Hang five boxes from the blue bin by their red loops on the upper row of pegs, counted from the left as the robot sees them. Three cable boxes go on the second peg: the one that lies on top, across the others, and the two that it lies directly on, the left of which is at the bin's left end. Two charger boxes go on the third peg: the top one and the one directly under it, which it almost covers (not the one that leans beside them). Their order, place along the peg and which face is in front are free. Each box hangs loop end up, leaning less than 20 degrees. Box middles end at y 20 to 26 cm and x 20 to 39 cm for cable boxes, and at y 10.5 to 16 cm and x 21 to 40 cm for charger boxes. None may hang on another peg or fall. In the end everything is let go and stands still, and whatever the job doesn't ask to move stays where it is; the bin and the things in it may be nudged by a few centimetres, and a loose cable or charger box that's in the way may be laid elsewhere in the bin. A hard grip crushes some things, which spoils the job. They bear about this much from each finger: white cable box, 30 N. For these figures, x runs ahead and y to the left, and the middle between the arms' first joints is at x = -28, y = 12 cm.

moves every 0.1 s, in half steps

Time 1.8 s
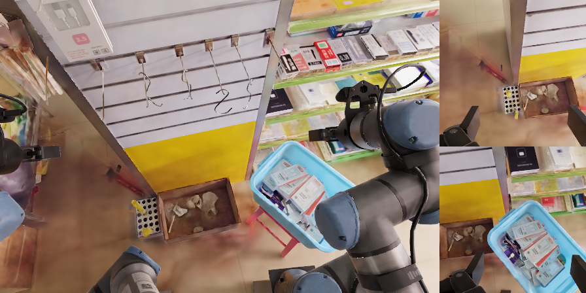C563 R573653339499589545600497509088 L389649320495588548599500512087

R504512500500502502500
R508524503498504502500
R519556506495512505500
R527580509491518507500
R539618511489524511500
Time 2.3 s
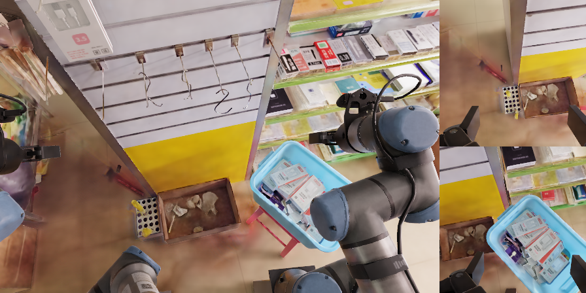C563 R576664340499591542600501501088 L389649320495588548599500512087

R545636514486528512500
R550652516486530514500
R550652516486532514500
R550654516486532514500
R551654514484532514500
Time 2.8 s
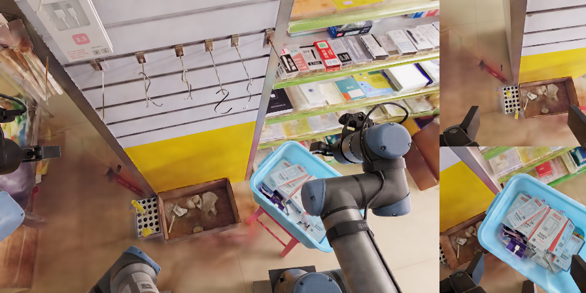C563 R587697343497595532597511476088 L389649320495588548599500512087

R552654517484532516500
R551654514484532516500
R551654514486532514500
R551652514486530514500
R551652514486530514500
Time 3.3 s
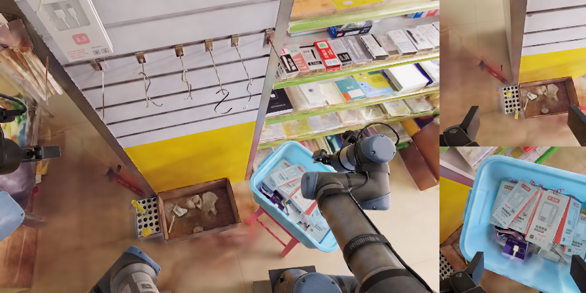C563 R599732347493597522586518452088 L389649320495588548599500512087

R551654514486532514500
R547656514486530512500
R545658514486528512500
R537652513489522511500
R529650510491520509500
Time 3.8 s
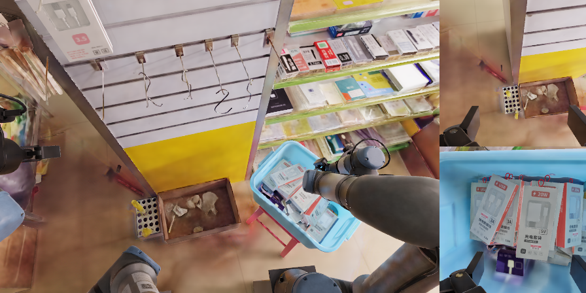C563 R608767350487598515572519433088 L389649320495588548599500512087

R521644507495514507500
R517642506495510505500
R512626503498506504500
R506612503
R502578502
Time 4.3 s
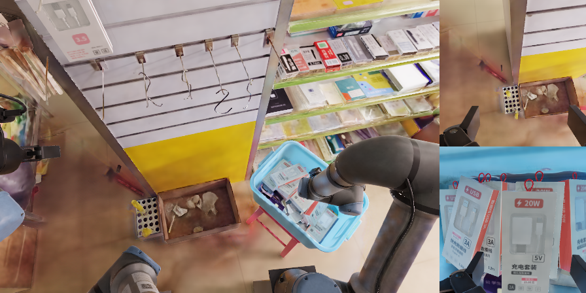C563 R611796351485598513567520428088 L389649320495588548599500512087

R502554502
R502522502
R500510500
hold
hold
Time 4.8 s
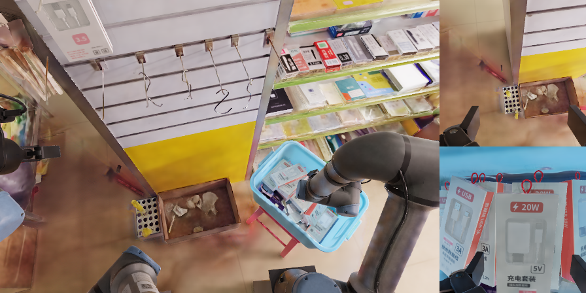C563 R611801351485598513567520428088 L389649320495588548599500512087

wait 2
R498510500
R496518501
R493536505
R491546509
R491550509
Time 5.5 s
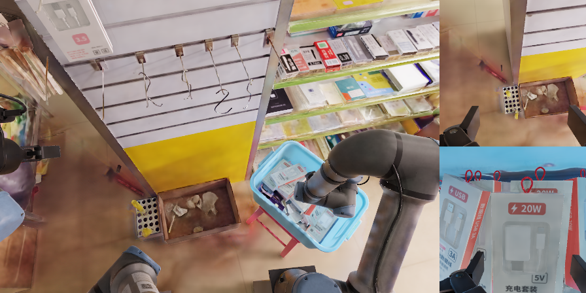C563 R610807352485598513567520428088 L389649320495588548599500512087

R491544507
R495534505
R495528505
R500514504500500498487
R500508504500500498487
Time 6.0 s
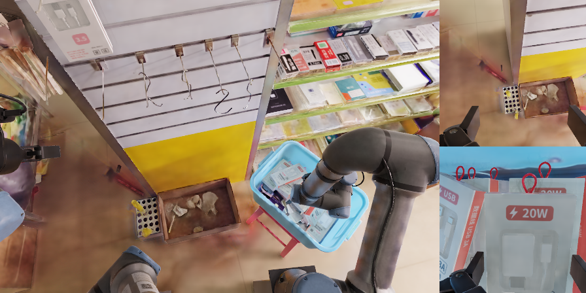C563 R609814353485598513567520428082 L389649320495588548599500512087

R500500502500500498487
hold
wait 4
R502488498
R504474497
R504436499
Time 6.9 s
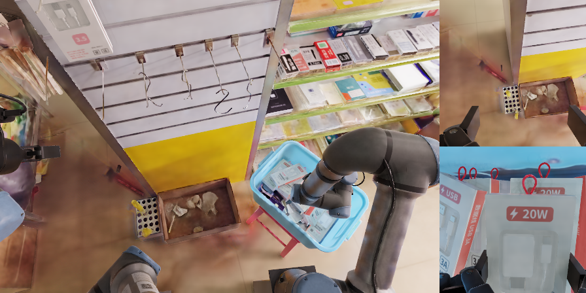C563 R609811352485598513567519428076 L389649320495588548599500512087

R504408500
R502386502
R502386502
R502414502
R502440502
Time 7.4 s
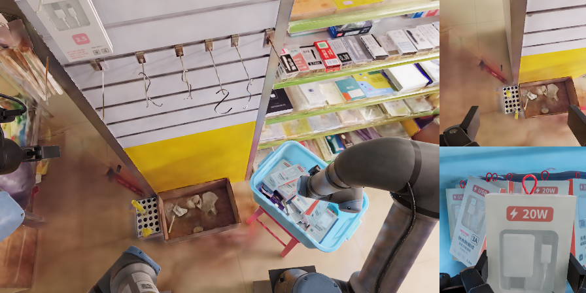C563 R609789352485598513567519428076 L389649320495588548599500512087

R500476500
R500486502
hold
hold
R500486500
R498474500
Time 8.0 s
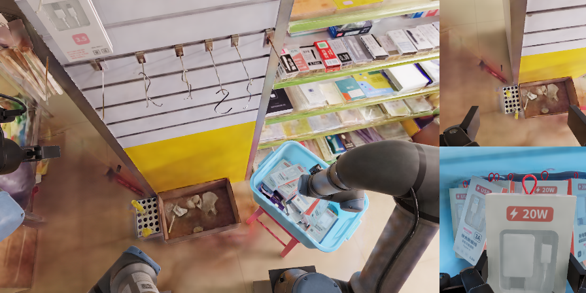C563 R609786352485598513567519428076 L389649320495588548599500512087

R495440495
R491418493
R483380490502494496500
R475362487505490495500
R463346487509484489500
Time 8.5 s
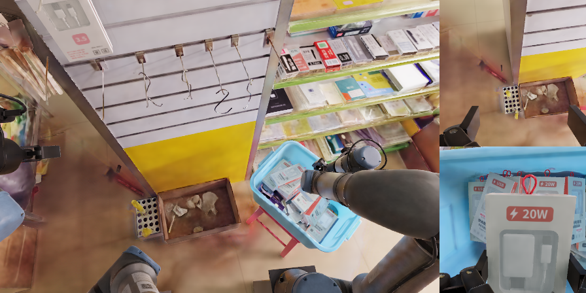C563 R605763350487598514570519431076 L389649320495588548599500512087

R455346486512480485500
R447348487514474482500
R447350487514472482500
R443352489516474482500
R441350489518474482500
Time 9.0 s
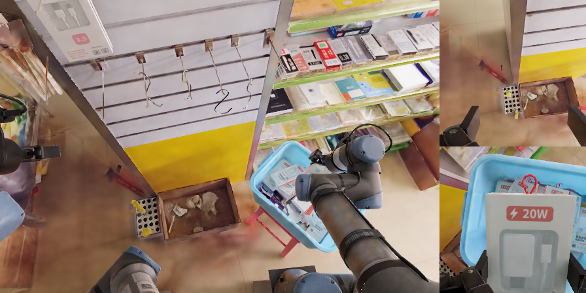C563 R594729347497597523584515448076 L389649320495588548599500512087

R437352490518474482500
R437352490520474484500
R432352494522476485500
R430352493524476487500
R426354495524476487500
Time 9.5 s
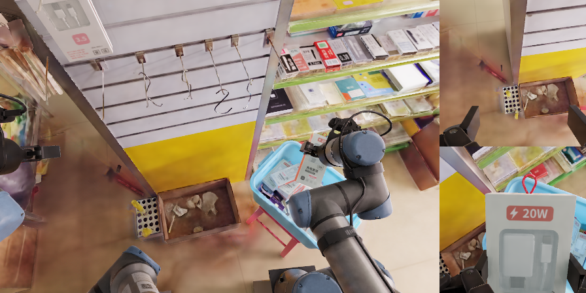C563 R580700345502593537593511466076 L389649320495588548599500512087

R426354495524476489500
R424356495525478491500
R422356494525478491500
R418358494527478493500
R416358496527476493500
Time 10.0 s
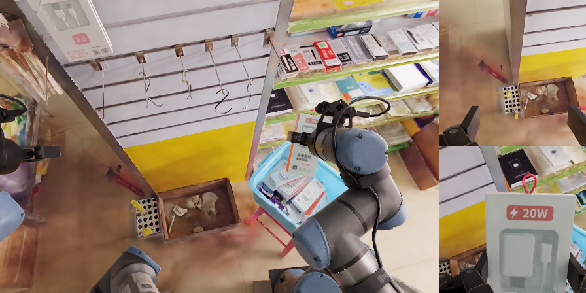C563 R563668344501584554599508485076 L389649320495588548599500512087

R414362497529478496500
R412362497531478496500
R408366497532480498500
R405366498532480498500
R401370500532482500500
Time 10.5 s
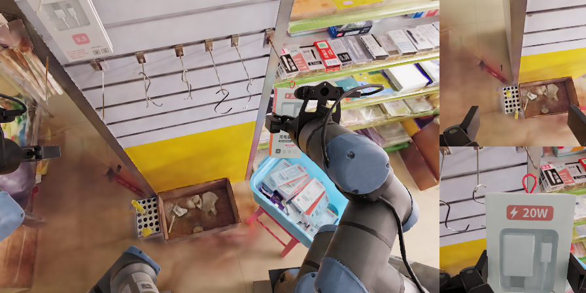C563 R540634343492567574600506506076 L389649320495588548599500512087

R397370501534482500500
R393376501534482500500
R391378502536482500500
R387382504536484502500
R382386505538486505500
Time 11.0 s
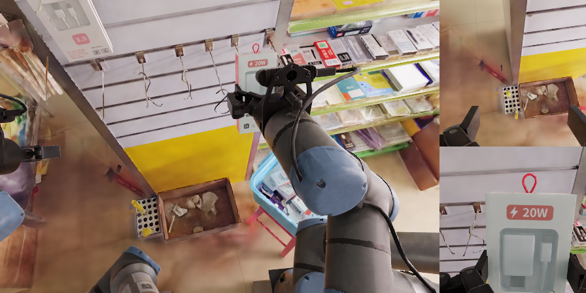C563 R515607344480544588598504521076 L389649320495588548599500512087

R380392505537486507500
R380396507539486507500
R394412507535488506500
R406426506530492506500
R437452502520496504500
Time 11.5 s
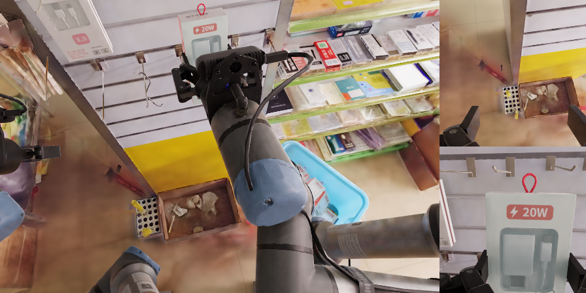C563 R491587345470518594595502530076 L389649320495588548599500512087

R457466503514496504500
R484486502506498503500
R494492501
hold
hold
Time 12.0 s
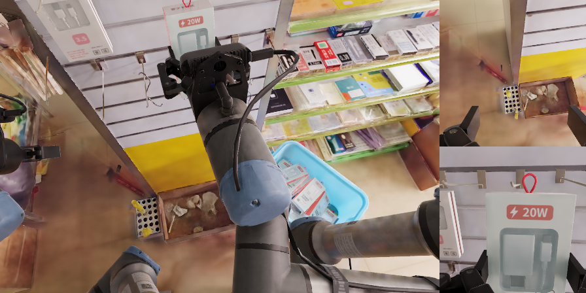C563 R487584345469514594595502531076 L389649320495588548599500512087

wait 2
R491498507
R482502514
R467504524
R460506531
R466506534
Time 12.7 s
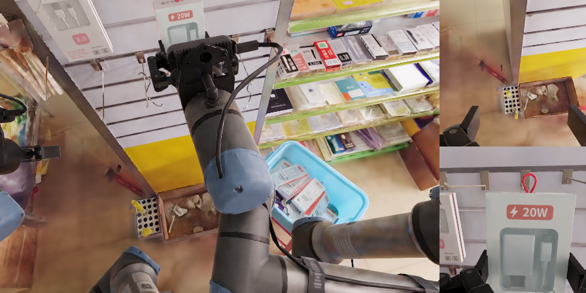C563 R482584350469514594595502531076 L389649320495588548599500512087

R475506535
R488506533
R490506531
R492510529504500500500
R492510529
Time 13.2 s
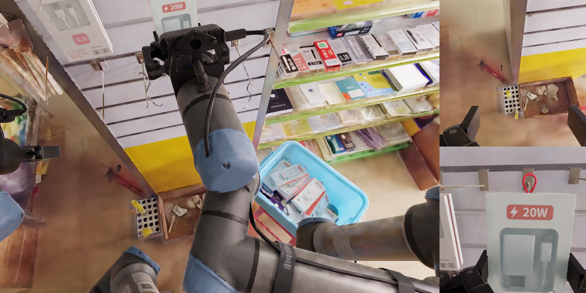C563 R479585356469513594595502531076 L389649320495588548599500512087

R492512535506500501500
R489512541506500501500
R486508549508500501500
R485508553508500501500
R485508557508500501500
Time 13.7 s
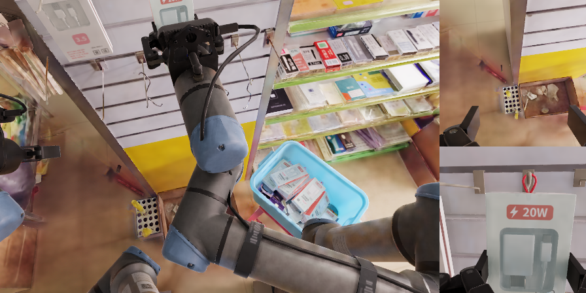C563 R476588367469507595595502531076 L389649320495588548599500512087

R485508557508500501500
R488508545
R492510533
R496508518
R497504508
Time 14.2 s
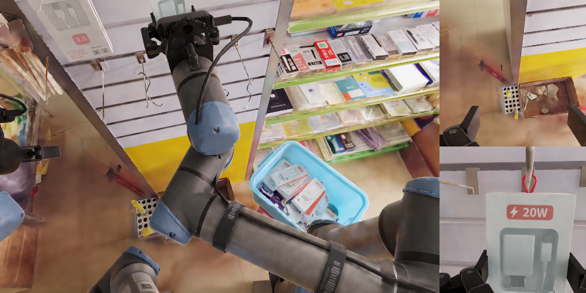C563 R474589375469505595595501531076 L389649320495588548599500512087

hold
hold
hold
R500500500500500500512
R500500498500500500512
R500500498500500500512
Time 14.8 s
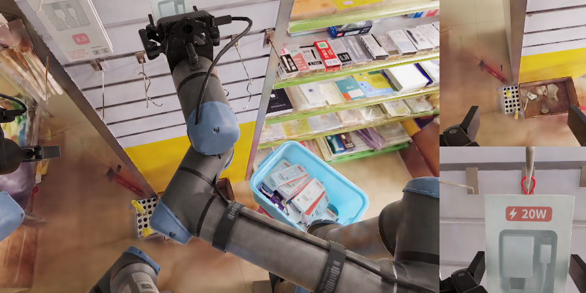C563 R474589375469505595595501531087 L389649320495588548599500512087

hold
hold
hold
hold
hold
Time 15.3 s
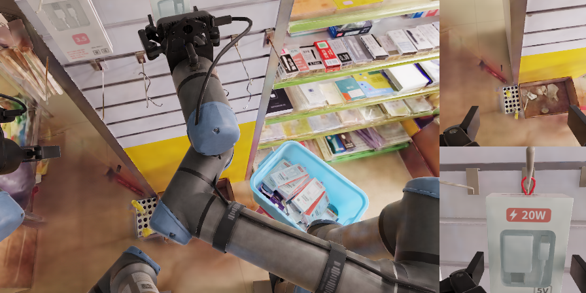C563 R474589374469505595595501531087 L389649320495588548599500512087

R503502488
R507502477496500498500
R517504444490500497500
R526504421487500494500
R543510401483500494500
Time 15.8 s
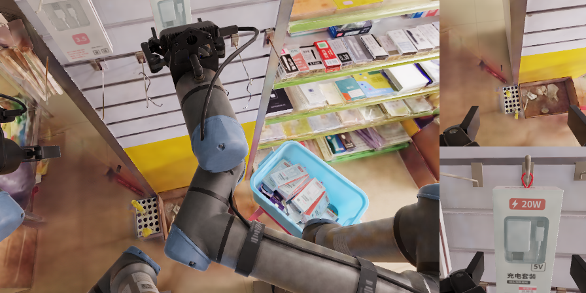C563 R478590364469511594595500531087 L389649320495588548599500512087

R553514402481502494500
R589534420473504493500
R614548440469508492500
R638568461463512493500
R635578467463512493500
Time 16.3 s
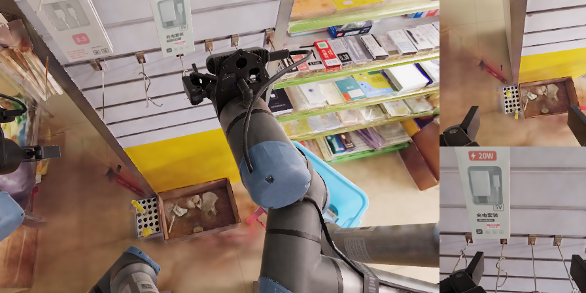C563 R501600348475535591597501526087 L389649320495588548599500512087

R634592476462514495500
R632598478464514496500
R625606481466518498500
R623610483466518500500
R614618488466520502500
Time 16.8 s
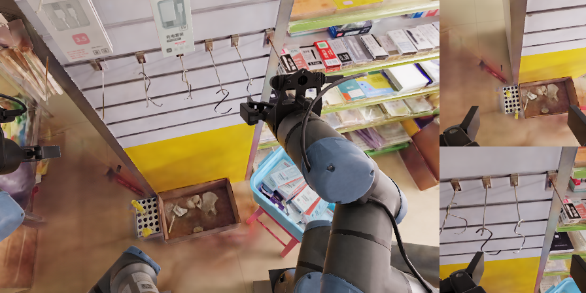C563 R530623344487559580599504513087 L389649320495588548599500512087

R612620492468520502500
R603628495469520502500
R601628499469520502500
R595634502469520504500
R590636503469522504500
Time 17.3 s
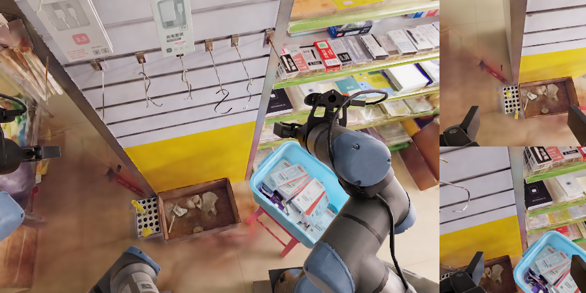C563 R553653343497577564600508495087 L389649320495588548599500512087

R586642505471524504500
R582642508471524502500
R579644512473526503500
R575644515473528503500
R572646519473530505500
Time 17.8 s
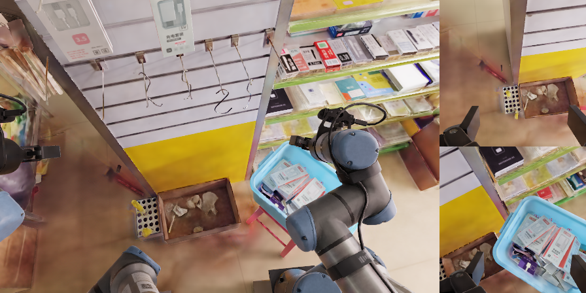C563 R571685345506589545596507474087 L389649320495588548599500512087

R568648523473532505500
R563650526475534503500
R557650529476536501500
R550652534476538501500
R545652540476540501500
